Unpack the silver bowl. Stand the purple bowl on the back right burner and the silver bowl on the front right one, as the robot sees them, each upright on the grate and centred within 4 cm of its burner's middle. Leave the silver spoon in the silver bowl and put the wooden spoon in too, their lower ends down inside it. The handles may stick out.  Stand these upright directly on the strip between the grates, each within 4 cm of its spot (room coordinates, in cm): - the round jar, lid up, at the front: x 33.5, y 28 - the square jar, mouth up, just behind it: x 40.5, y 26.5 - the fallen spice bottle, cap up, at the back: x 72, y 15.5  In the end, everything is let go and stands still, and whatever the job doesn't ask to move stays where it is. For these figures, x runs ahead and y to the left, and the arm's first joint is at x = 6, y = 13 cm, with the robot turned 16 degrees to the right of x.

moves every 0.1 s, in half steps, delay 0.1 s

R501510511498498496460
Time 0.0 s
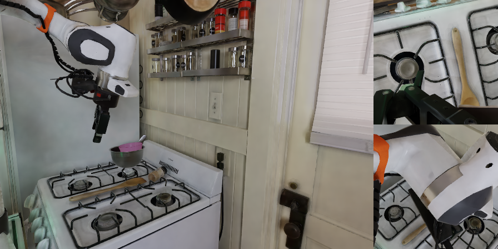C511 R424546427466593513463474589086e356453345

R500522524499496494460
R502548555495492485460
R503572581494488478460
R501592604491486471468
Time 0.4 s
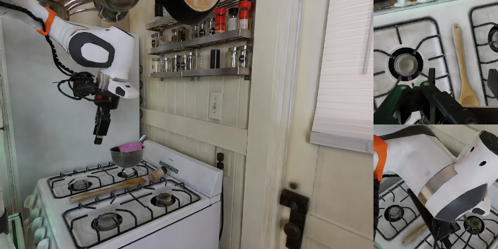C511 R424550432471595511458477588053e359451348

R502604615490486469478
R502608619489486468488
R505608617489486468500
R509598607488488470500
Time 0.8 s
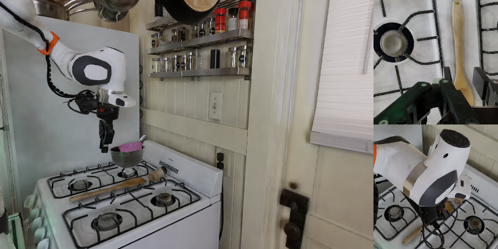C511 R424565448487599505448489585031e367449359

R510584599491488476500
R510560582493492481500
R510544566496496487500
R510524544498498492500
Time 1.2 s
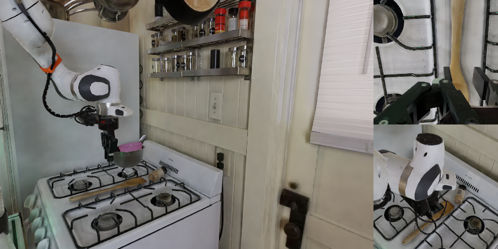C511 R424577460498600500443498582031e375448371

R509510527
R508500516
R508496512
R507494510
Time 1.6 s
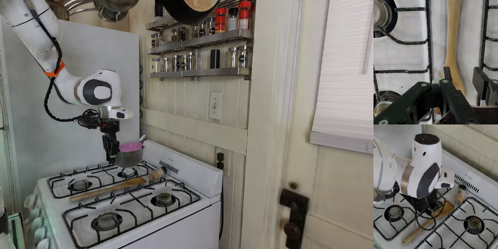C511 R424578462498600500442499581031e378448374

R506496508
R505498506
R503500505
hold
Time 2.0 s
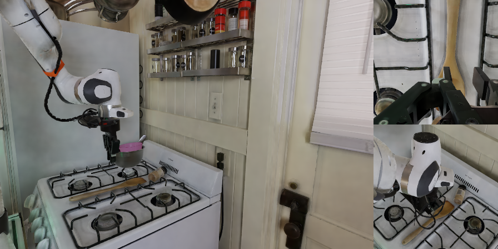C511 R425578463500600500442500582031e378448374

hold
hold
hold
hold
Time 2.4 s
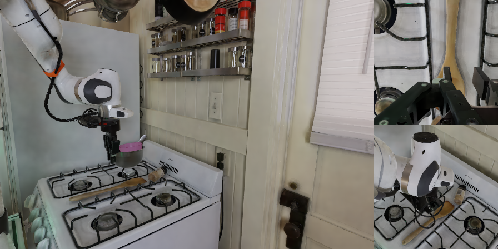C511 R425578463500600500442500582031e379448375

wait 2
R500514500
R500530500
R499566498
R498598496
R497618495
R495626494
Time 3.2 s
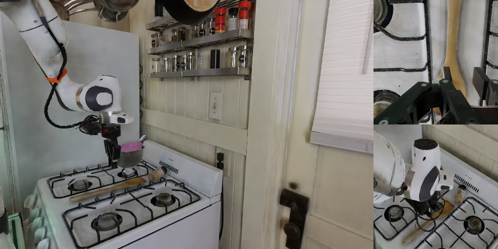C511 R426588464501600501442500582031e385449381

R496610495
R496594495
R498570496
R503552496
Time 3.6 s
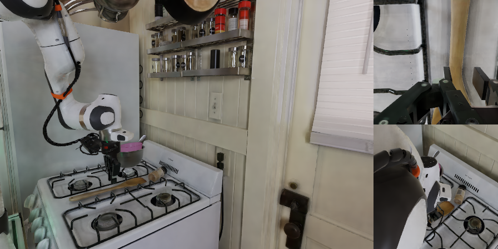C511 R424603464500600501442499581031e394453389

R505536496
R507526497
R507520497
R505516497
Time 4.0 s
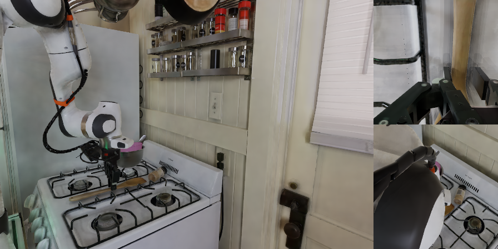C511 R424608464499600501442499582031e398455393

R505510497
R504506498
R504502498
R503502496
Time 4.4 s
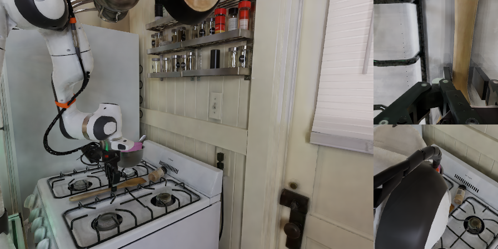C511 R424609464499600501442499582031e399456394

R505502496
R503502496
hold
hold
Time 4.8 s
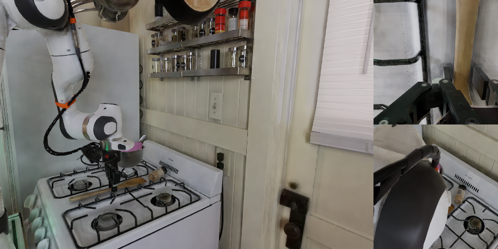C511 R425609463500600500442500582031e399456394

hold
hold
hold
R499500498498502501469
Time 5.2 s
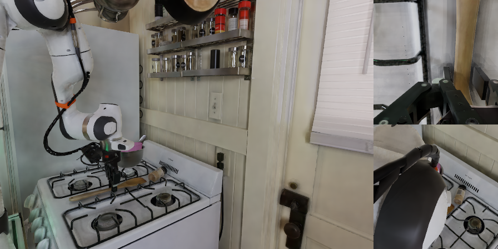C511 R425609463500600500442500582031e399456394

R499498498498502501469
R499498498498500501472
R499498498498500501479
R499498498498500501480
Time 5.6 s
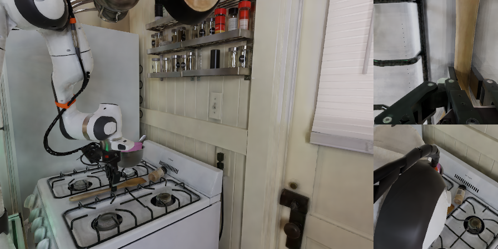C511 R425609463500600500443500582020e399455394

R499498498498500501480
R498490496
R495480494
R491468491498490501490
R487454486500482500490
R488464488500470500490
R490478485500464500490
R493500481500470500490
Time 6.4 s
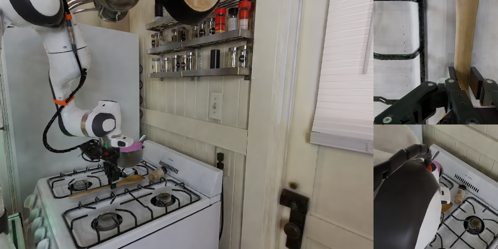C511 R424606464500600500435500576020e397454392

R495514480499478503490
R499518485501486502490
R500518491501490502490
R502514495503492501490
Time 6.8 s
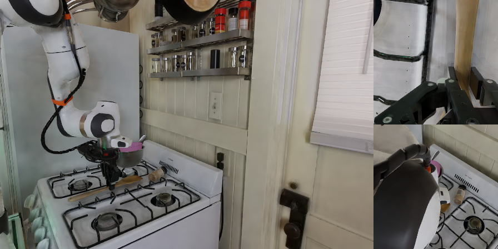C511 R423608462499600499430501572020e397454392

R504508498504492500490
R504504500504494498490
R506502499504494498490
R506502499504494498490
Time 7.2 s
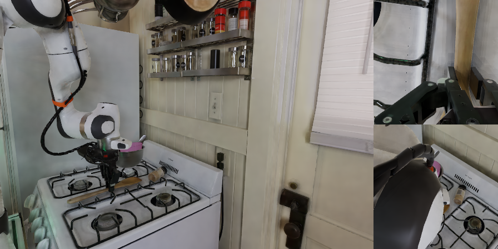C511 R422609462499600498430501571020e398455393

R506502499504496500490
R504502498
R503502496
hold
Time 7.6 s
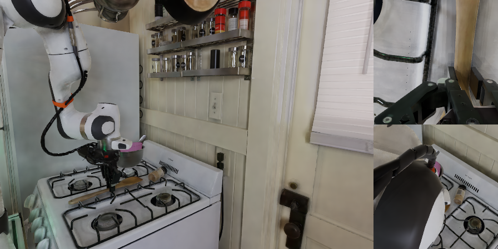C511 R424609462500600500429500570020e398455393

hold
R496498502
R496498502
R496498502
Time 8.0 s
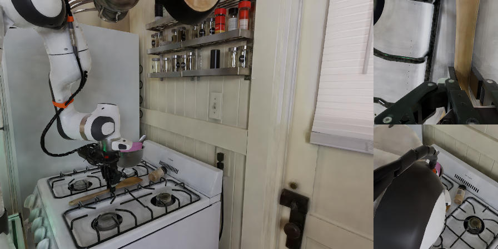C511 R423609461499600500428499569020e398455393

hold
hold
hold
hold
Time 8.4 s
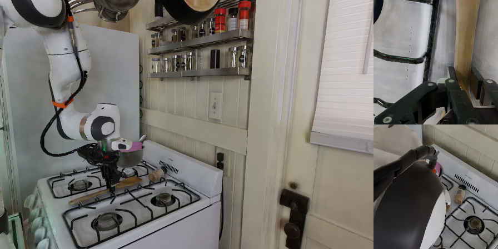C511 R423609462499600500428499570020e398455393

R500498500500500500514
R500498500499500498510
R500498500499500498510
hold
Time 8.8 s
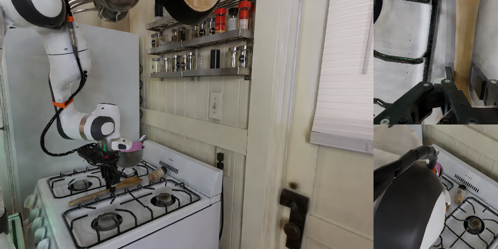C511 R423609462499600500428499570030e398455393

R500488500
R500476500
R500446500
R499418498
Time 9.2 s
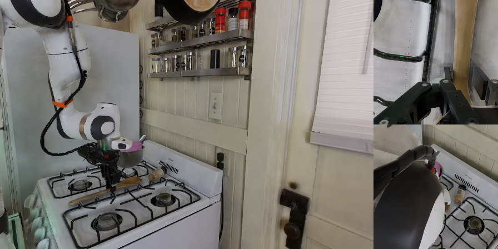C511 R423607463499600501428499570030e396454391

R498374496497504499500
R499342498499508498500
R495330513503522496500
R491334527506536495500
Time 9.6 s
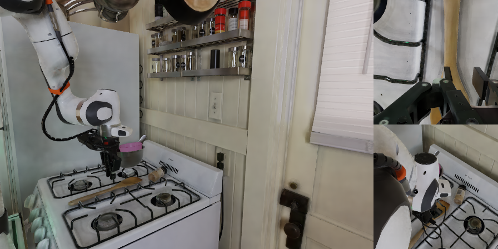C511 R423589465500600503432498573030e386450382

R483360544509552496500
R478388557512564497500
R475414568513572498500
R473428573513578500500
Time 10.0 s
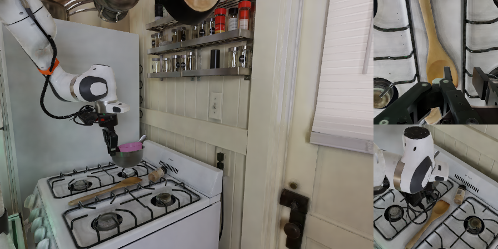C511 R422570473505599511453493588030e375448373

R475440578513582500500
R481446580515584499500
R486456582514584498500
R490464585515586495500
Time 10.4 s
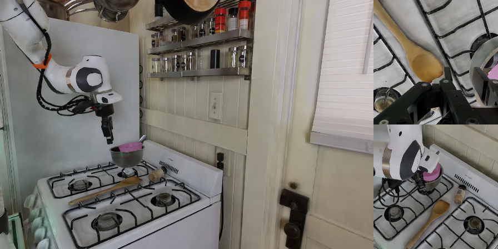C511 R418561485511598516490485598030e373448374

R492474590516586497500
R490484596519586498500
R493492592517578498500
R495496587517570498500
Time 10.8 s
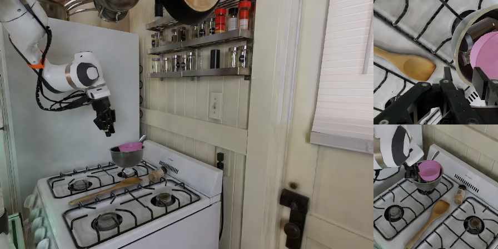C511 R415557496523596518529475593030e374448377

R498500570512554501500
R504502554508544503500
R507502534504528503500
R509502523501518502500
